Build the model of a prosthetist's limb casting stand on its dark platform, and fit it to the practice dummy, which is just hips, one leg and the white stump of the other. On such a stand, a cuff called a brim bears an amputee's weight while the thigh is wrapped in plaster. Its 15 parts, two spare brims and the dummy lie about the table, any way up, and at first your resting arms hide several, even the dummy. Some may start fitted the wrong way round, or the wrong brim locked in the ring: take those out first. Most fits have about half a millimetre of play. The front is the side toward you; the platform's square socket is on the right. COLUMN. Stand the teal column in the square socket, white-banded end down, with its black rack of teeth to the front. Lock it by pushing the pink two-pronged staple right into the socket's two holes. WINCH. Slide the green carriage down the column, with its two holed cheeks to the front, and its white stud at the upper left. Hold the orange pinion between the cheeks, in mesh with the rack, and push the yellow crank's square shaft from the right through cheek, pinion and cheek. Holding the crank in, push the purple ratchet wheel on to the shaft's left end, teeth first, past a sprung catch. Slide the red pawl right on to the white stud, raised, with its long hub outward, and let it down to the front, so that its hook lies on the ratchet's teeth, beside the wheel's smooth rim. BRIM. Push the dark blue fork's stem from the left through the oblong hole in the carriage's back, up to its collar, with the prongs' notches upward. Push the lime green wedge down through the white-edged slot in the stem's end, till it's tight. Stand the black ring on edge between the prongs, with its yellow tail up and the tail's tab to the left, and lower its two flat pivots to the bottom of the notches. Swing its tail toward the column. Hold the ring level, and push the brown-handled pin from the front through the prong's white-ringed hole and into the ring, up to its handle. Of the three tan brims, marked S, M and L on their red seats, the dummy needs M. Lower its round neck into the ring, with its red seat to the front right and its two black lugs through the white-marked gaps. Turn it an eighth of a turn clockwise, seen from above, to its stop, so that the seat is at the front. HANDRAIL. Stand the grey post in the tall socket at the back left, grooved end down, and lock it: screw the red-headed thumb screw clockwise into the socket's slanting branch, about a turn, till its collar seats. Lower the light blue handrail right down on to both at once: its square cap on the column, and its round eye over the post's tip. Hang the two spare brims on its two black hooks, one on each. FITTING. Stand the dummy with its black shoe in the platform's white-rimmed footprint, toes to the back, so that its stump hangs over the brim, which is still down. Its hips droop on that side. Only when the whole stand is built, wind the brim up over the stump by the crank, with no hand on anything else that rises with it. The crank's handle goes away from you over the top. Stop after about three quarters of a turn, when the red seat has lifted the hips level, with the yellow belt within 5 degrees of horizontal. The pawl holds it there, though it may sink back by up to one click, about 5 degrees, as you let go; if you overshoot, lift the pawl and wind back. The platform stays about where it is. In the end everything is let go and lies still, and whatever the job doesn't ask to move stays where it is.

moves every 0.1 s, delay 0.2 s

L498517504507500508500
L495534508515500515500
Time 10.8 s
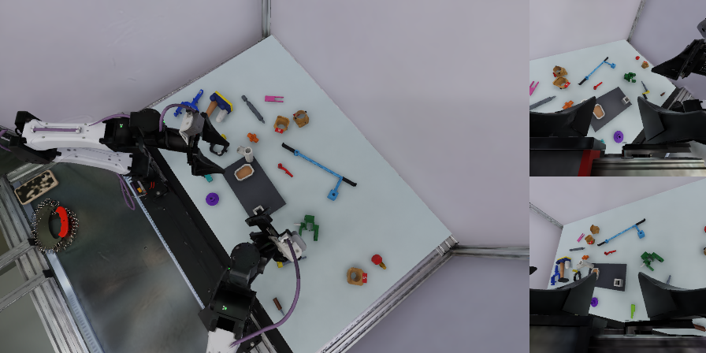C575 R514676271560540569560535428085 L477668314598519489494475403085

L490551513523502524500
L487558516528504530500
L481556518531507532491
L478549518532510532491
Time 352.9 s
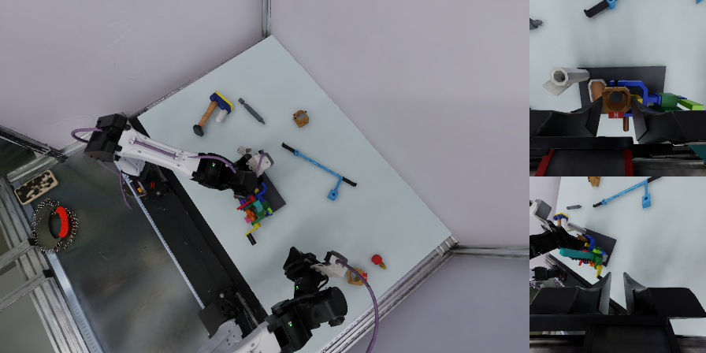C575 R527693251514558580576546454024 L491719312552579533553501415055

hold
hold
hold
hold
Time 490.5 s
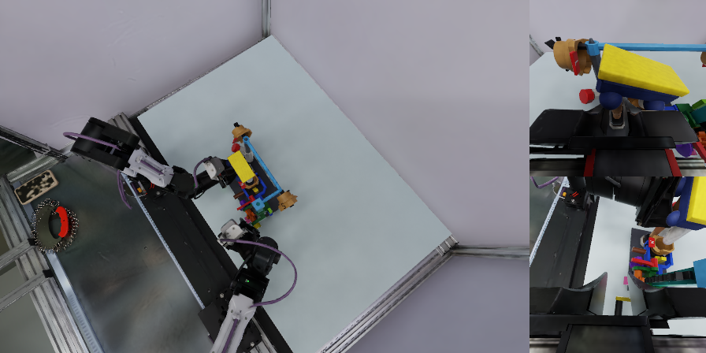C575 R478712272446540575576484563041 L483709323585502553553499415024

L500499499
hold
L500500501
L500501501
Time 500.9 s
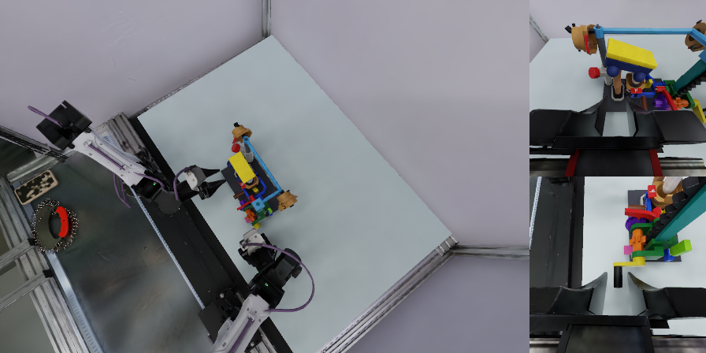C575 R490722261453550573584500554041 L467707312583515554555500416036

R501502501500500499460
R501500501500500499473
R501500500500500499485
R501499500500500499485
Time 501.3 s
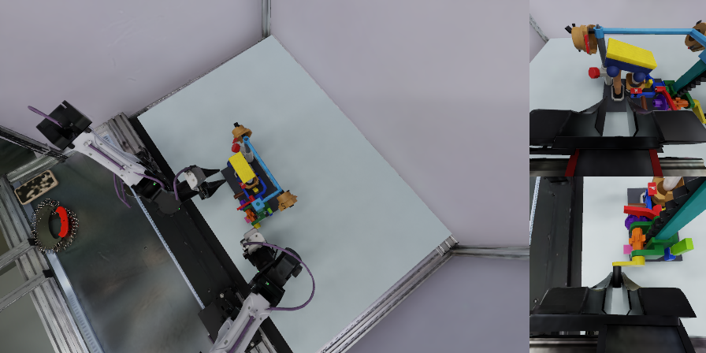C575 R490723261453550573584501554016 L467707312583515554555500416036

R501499501500500499485
R501499501
R501499500
R501499500
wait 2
R500495502502499500490
R499491503503499500490
R500488503503499500490
R500486504503499500490
R501482504
R502480504
R504477505503499499490
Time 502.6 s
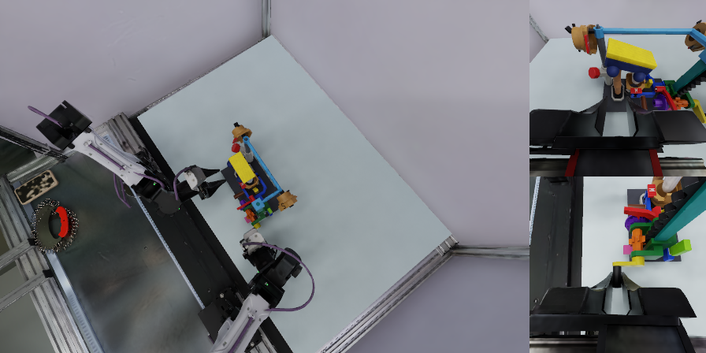C575 R490722261453550573584500554016 L467707312583515554555501416036

R505475506503499499490
R508474507504499498490
R509472508504499498490
R511472510505499497490
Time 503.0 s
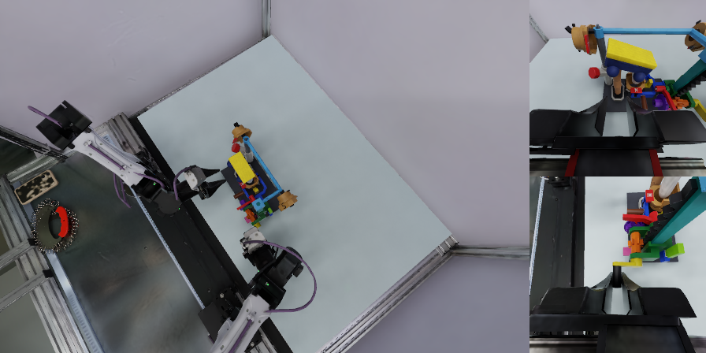C575 R490719261453551572584502554016 L467706312583515554555500416036

R513472511506499497490
R515474512506499496490
R516475512506499496490
R518477513506499497490
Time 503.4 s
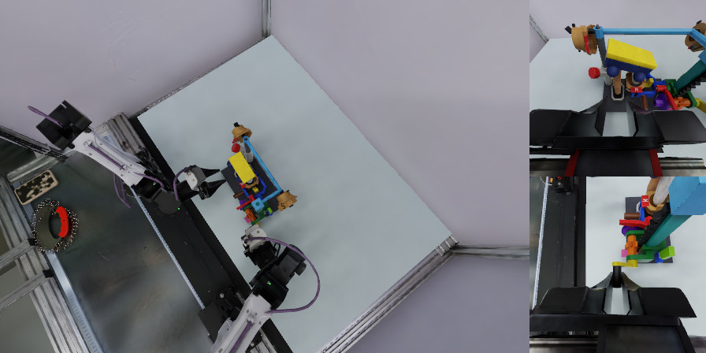C575 R492714262453552571584502554016 L467706312583515554555500416036

R519479513506499497490
R520481514506499497490
R520482514506499497490
R522482515507499496490
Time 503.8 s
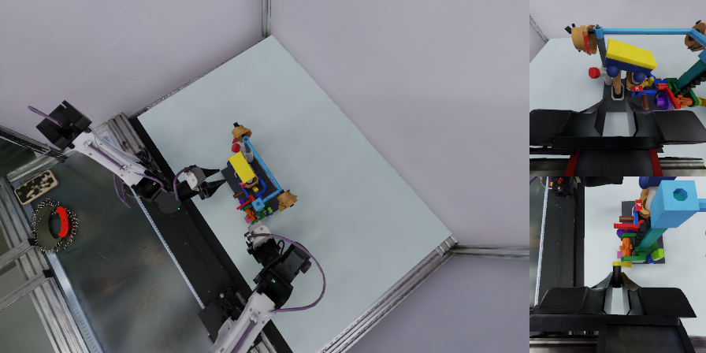C575 R494710263453553571584503554016 L467706312583515554555500416036

R522484516507500496490
R522487515507500496490
R521491514506500496490
R521494514505500497490
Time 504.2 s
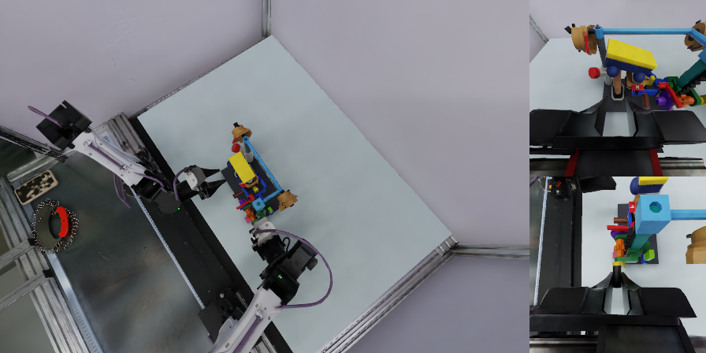C575 R498707266453553571584502554016 L467706312583515554555500416036

R520497513504499497490
R518500511504499498490
R518503511504499497490
R516506510503500498490
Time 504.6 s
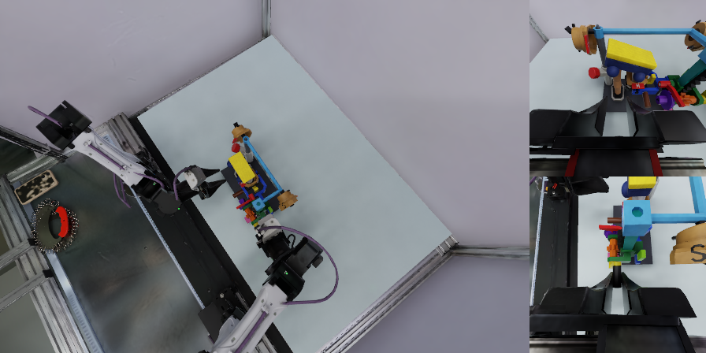C575 R501706268453552571584502554016 L467706312583515554555500416036

R515508509502500498490
R512510506
R510512505501500500490
R507513503500499501490
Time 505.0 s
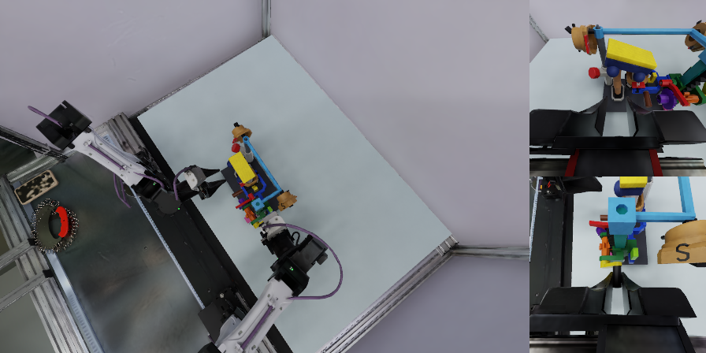C575 R505707270454552572584500554016 L467706312583515554555500416036

R505514501
R503515500499499502490
R500515498498499503490
R497515497498499503490
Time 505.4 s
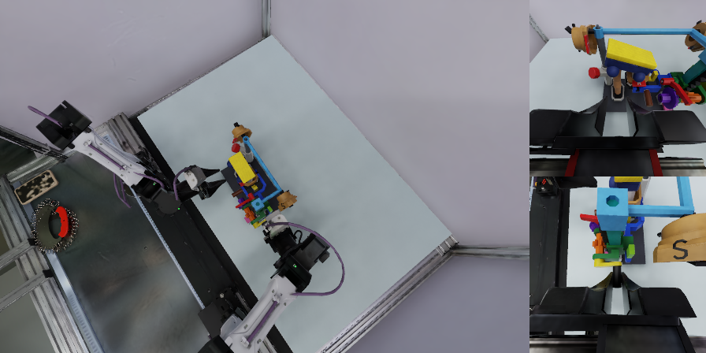C575 R507710271454552572584499554016 L467706312583515554555500416036

R495515496499499503490
R493516495499499503490
R493516494499500504490
R491515493499500504490
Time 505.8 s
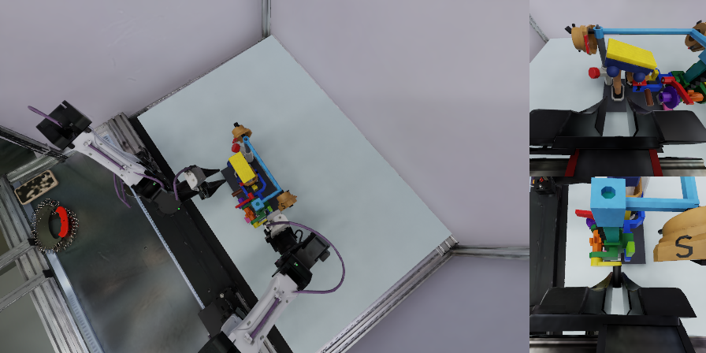C575 R507711272454552572584499554016 L467706312583515554555500416036

R490514493499500504490
R489512492499500504490
R489511492499500504490
R488509492499500504490
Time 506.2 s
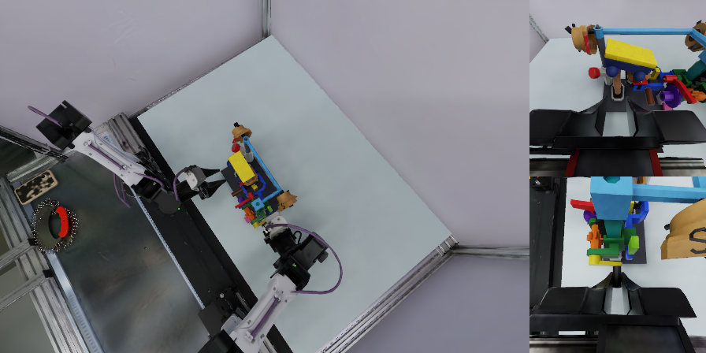C575 R507714271455551573584497554016 L467706312583515554555500416036

R488507492499500504490
R487506492498500505490
R486506491498499505490
R485506491497499506490
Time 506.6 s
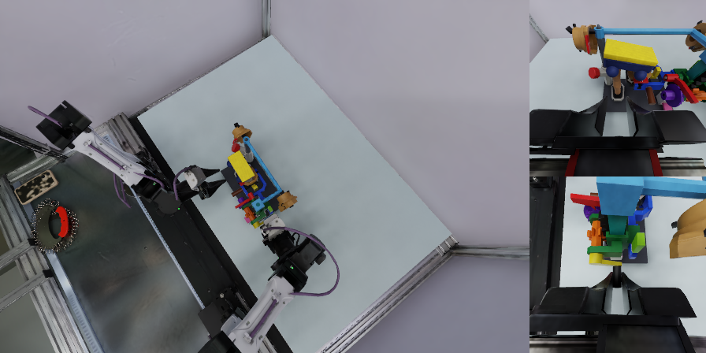C575 R506715271455551574584495554016 L467706312583515554555500416036

R484506490497499506490
R483506490497499506490
R482506489496499507490
R483505489496499507490
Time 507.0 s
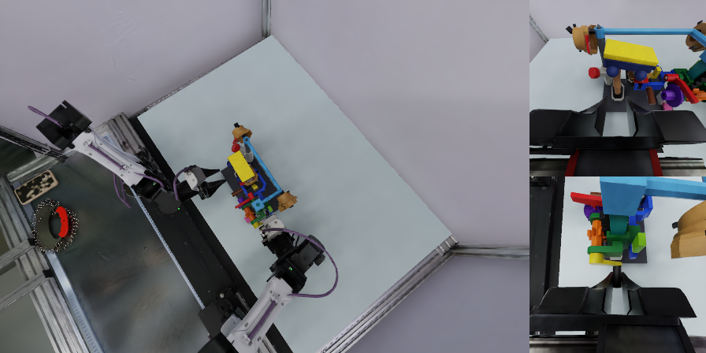C575 R506715271456550575584493554016 L467706312583515554555500416036

R483505490496499508490
R483505490496499508490
R483505490496499509490
R483505490496499509490
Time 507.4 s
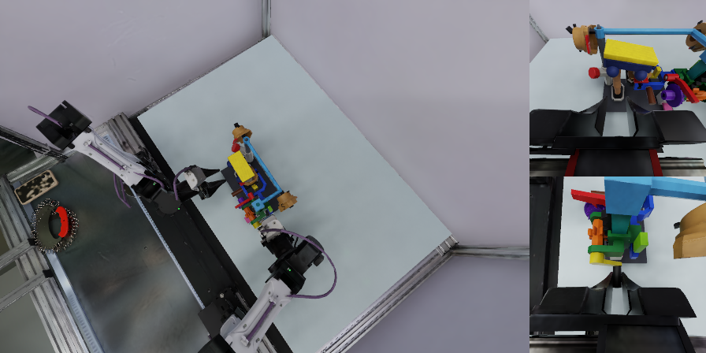C575 R506715270457551575584492554016 L467706312583515554555500416036

R484504491496499508490
R487503492497499507490
R491500496499499505490
R495499498500499504490
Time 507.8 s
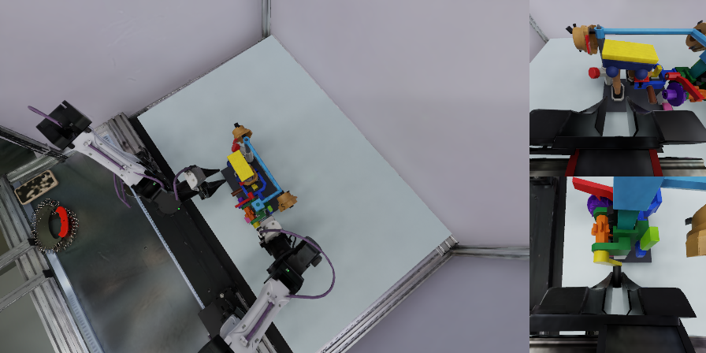C575 R503717269455551573584496554016 L467706312583515554555500416036

R495499498500499503490
R497499499
hold
R501498502
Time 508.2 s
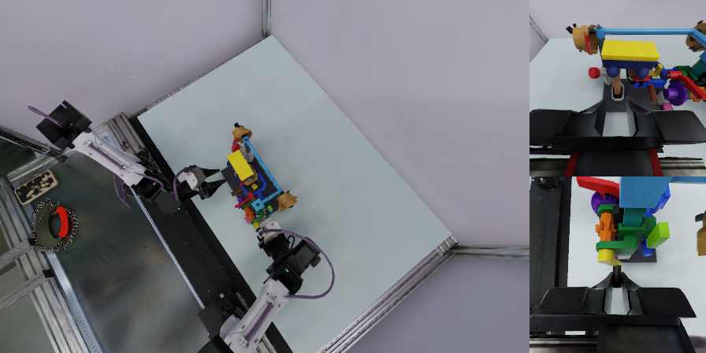C575 R502717268453551572584500554016 L467706312583515554555500416036

R502498503
R502499503
R502499503
R502499502
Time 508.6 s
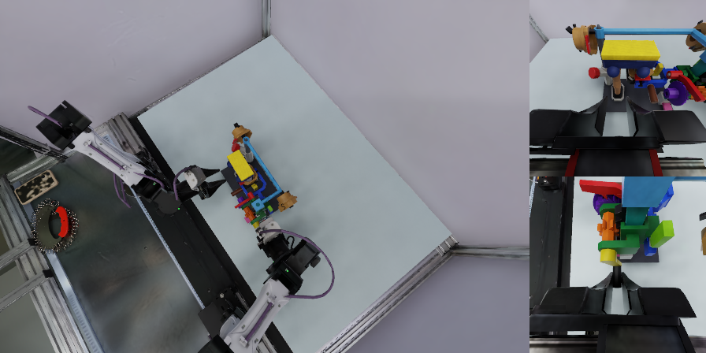C575 R501717267453551572584501554016 L467706312583515554555500416036

R502499502
R501499502
R502499502
R501499502
R502499502
R502499502
R501499502
R501499502
R501499501
R501499501
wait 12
R498500499
R495500497
R493499496
R492499494
R491497494
R491496494
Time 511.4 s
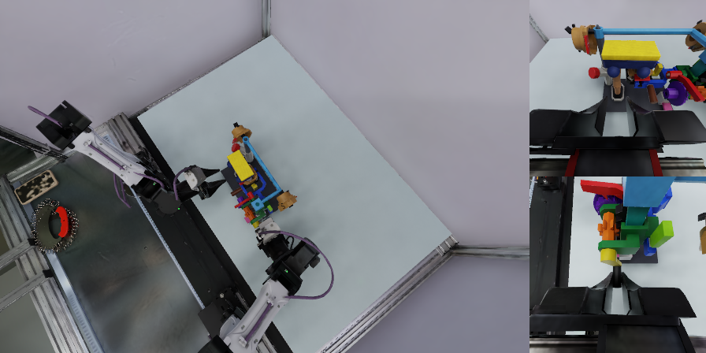C575 R501717268453550573584500555016 L467706312583515554555500416036

R491496494
R490496494
R490496494
R491496494
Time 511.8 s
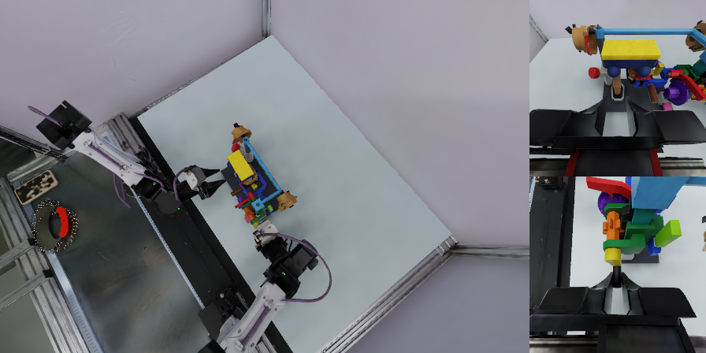C575 R500717267453549573584498555016 L467706312583515554555500416036

R492496495498501502490
R493497496497501502490
R493497496497501502490
R494497497497501502490
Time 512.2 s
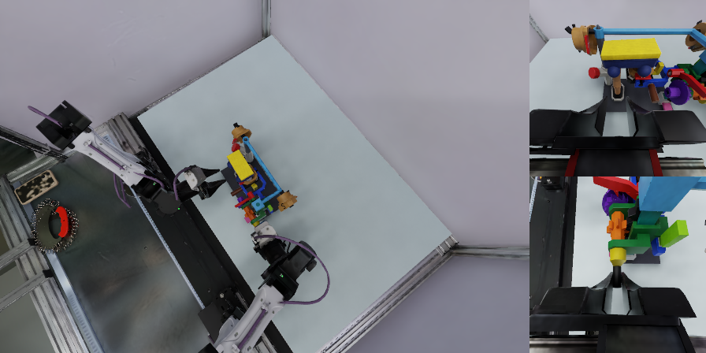C575 R499716266453549573583498555016 L467706312583515554555500416036

R494498497498501501490
R495498497
R495498497
R497498498
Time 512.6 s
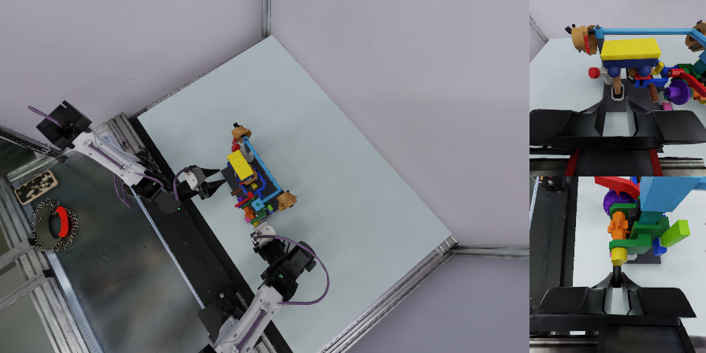C575 R498716265453549573584498555016 L467706312583515554555500416036

hold
hold
hold
hold
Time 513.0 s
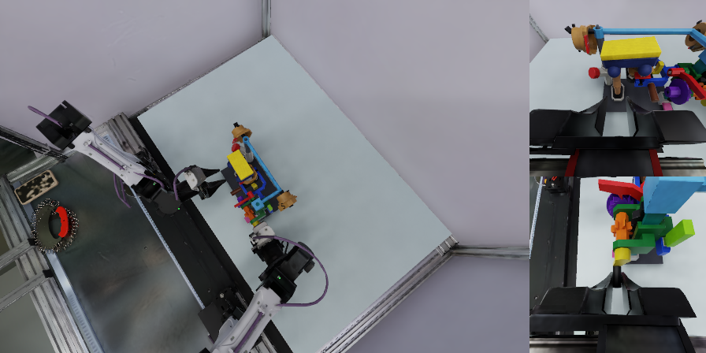C575 R497715265453549573584500554016 L467706312583515554555500416036

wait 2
R502502500
R503502501
R504503502
R506504503
R507504503
R508505504
R509505505
R509505505
R509504504
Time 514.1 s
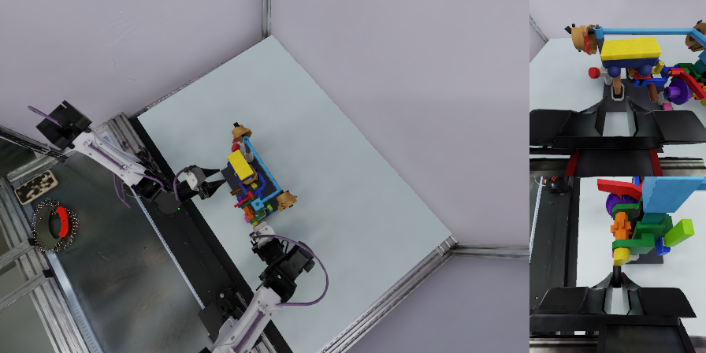C575 R497715265452550573584501554016 L467706312583515554555500416036

R509503504
R508503503
R508503503
R508503503
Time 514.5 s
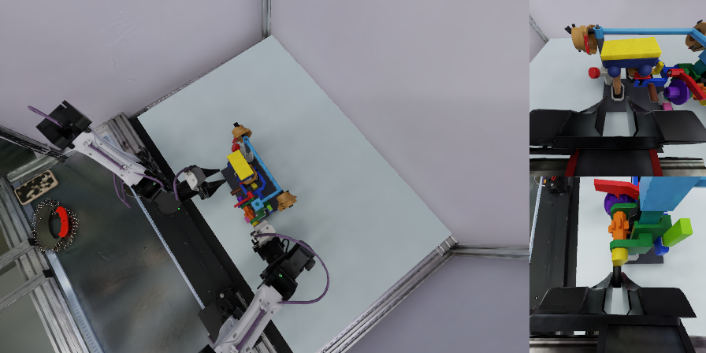C575 R497716265452550572584502554016 L467706312583515554555500416036

R508503503
R507502503
R505502501
R503501500
R502501500
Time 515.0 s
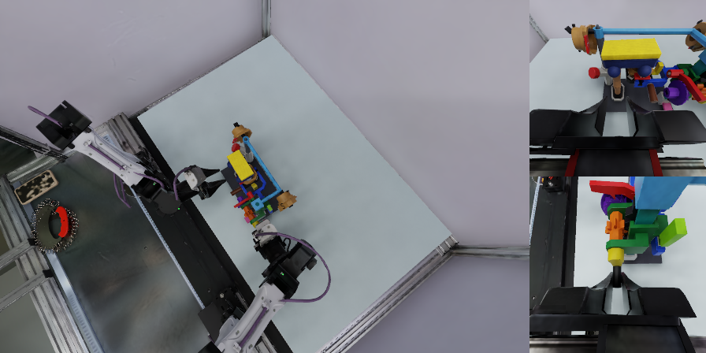C575 R498716266452550572584501555016 L467706312583515554555500416036

hold
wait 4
R505500500
R509500500
R508500500500500500531
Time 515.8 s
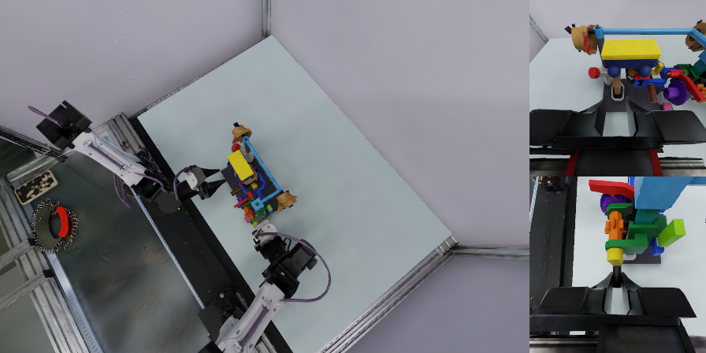C575 R499716266453550573584500555016 L467706312583515554555500416036

R504499499499501501531
R503499499499501500528
R503497499
R503497499
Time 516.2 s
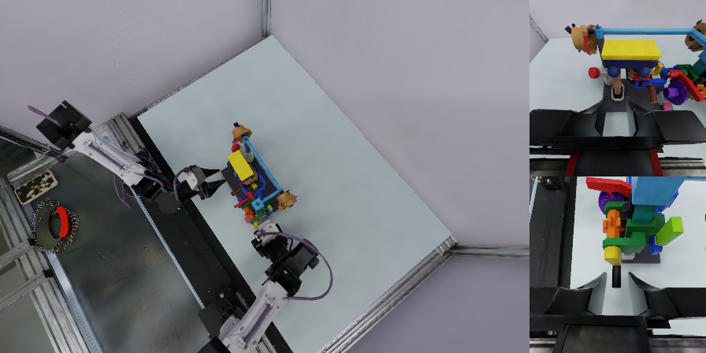C575 R500717267452550572583500556044 L467706312583515554555500416036

R503497499
R504497500
R504497501
R503497501
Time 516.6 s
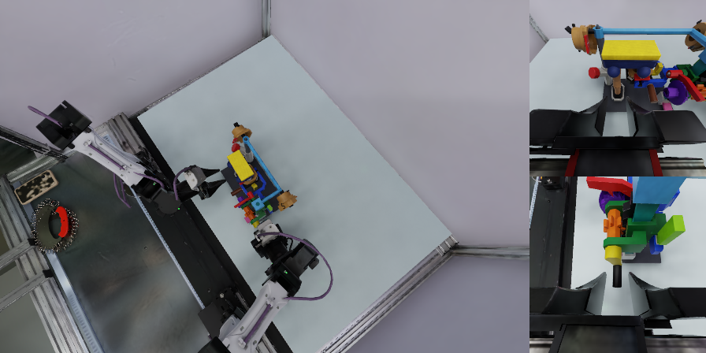C575 R500717266452550572583501555045 L467706312583515554555500416036

R498495491499499500500
R494493480498498501500
R498489476
R502485475
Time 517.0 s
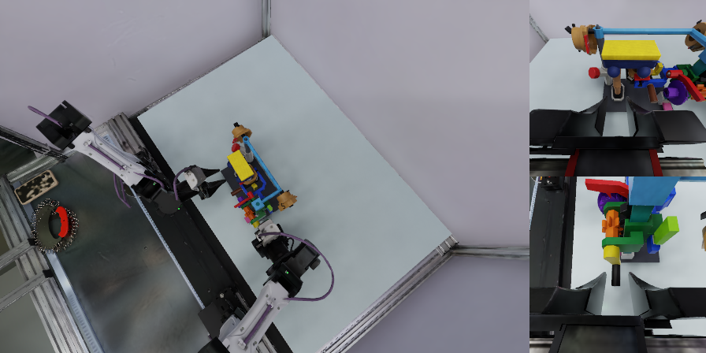C575 R501716266452550572584501555045 L467706312583515554555500416036

R508482476500500501500
R510480476501502501500
R508481475
R504482476501498502500
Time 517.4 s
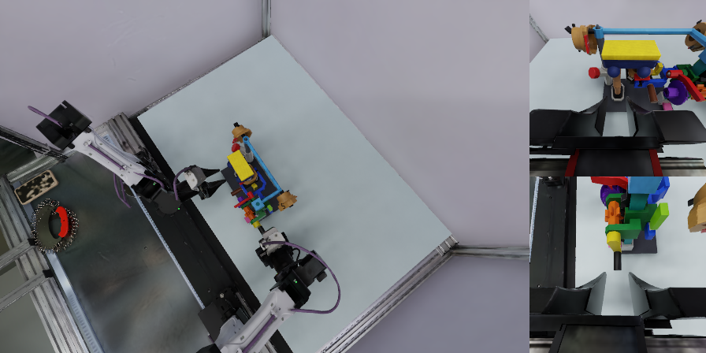C575 R505712259455552572585501553045 L467706312583515554555500416036

R502484482502496502500
R500487487502495502500
R496494492502495504500
R493497495501496504500
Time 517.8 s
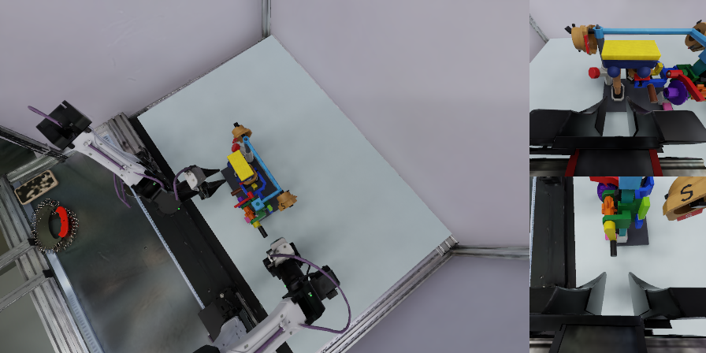C575 R511707253458553574586498551045 L467706312583515554555500416036

R491498498501497504500
R492498500501499504500
R494498501501499503500
R494498501502500503500
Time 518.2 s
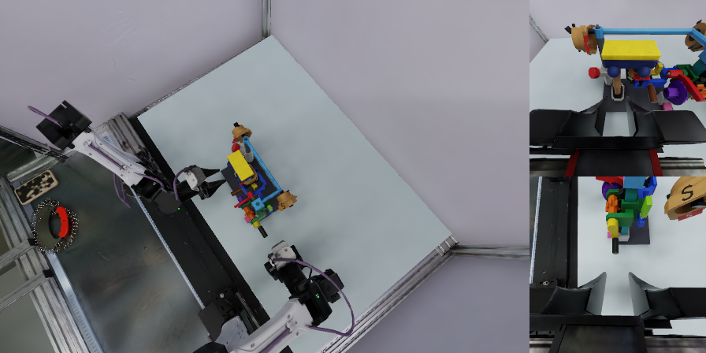C575 R511706251455553572584498554045 L467706312583515554555500416036

R495499501502500503500
R496499501
R497500501
R497501500
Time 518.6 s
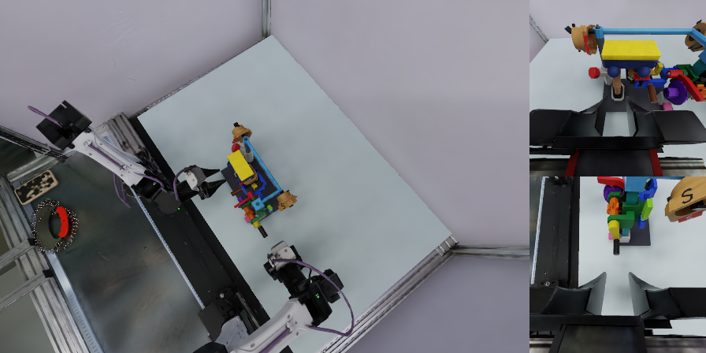C575 R510706251454551573584498554045 L467706312583515554555500416036

R498502499
R498502499
R498503499
R498503499
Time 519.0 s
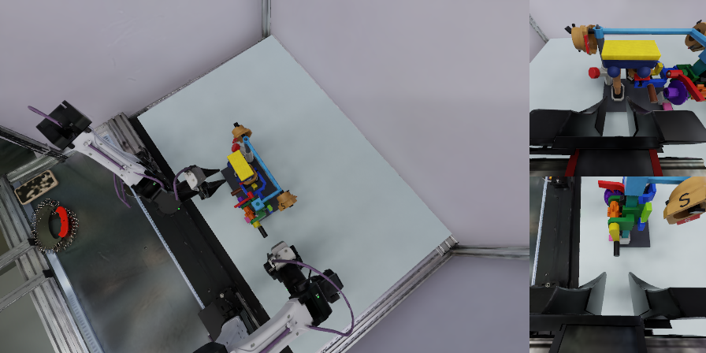C575 R510705251454550573584498554045 L467706312583515554555500416036

R499502499
hold
hold
hold
hold
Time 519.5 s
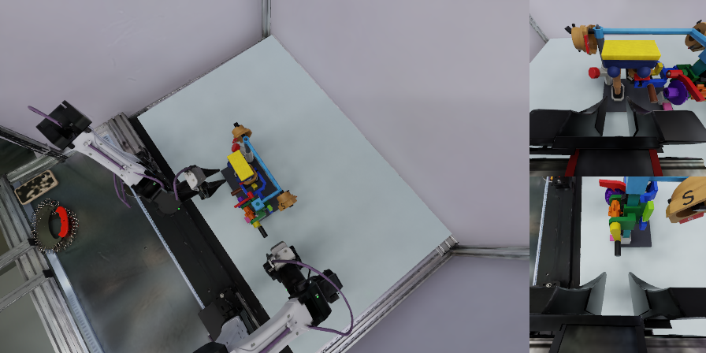C575 R509706251454550573584499554045 L467706312583515554555500416036

hold
hold
hold
hold
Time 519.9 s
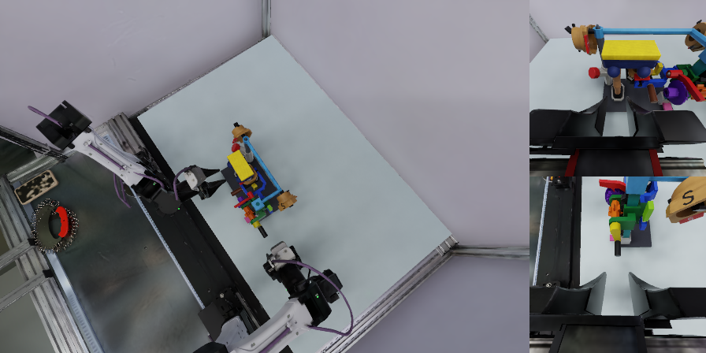C575 R509706251454550573584499554045 L467706312583515554555500416036

hold
hold
hold
hold
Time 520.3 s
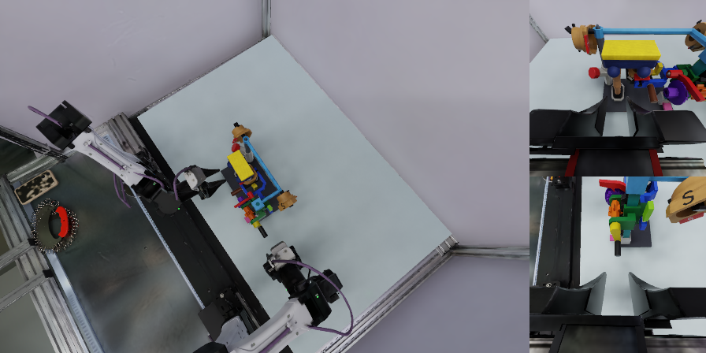C575 R509706251454550573584499554045 L467706312583515554555500416036

hold
hold
hold
hold
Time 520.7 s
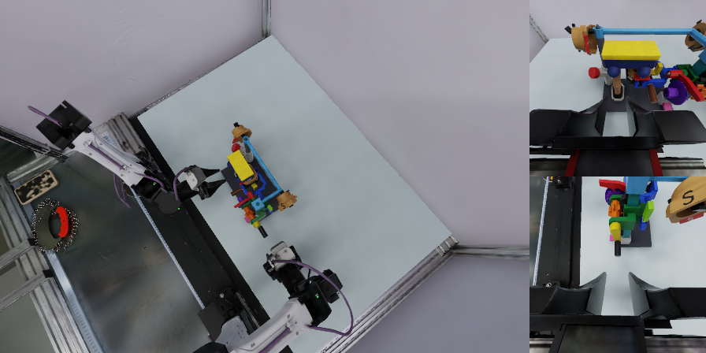C575 R509706251454550573584499554045 L467706312583515554555500416036

done
